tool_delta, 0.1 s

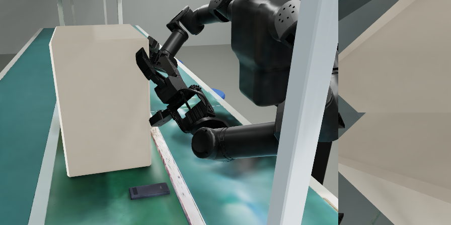R -131 179 1185, -22 -56 -80, 89 21 -40, 108. L -57 189 921, -46 -63 63, -55 -36 -76, 108. Camera 566, 0 38 92, 100 0 0

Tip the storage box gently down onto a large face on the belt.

R503507507500500500500 L502495507500500500500
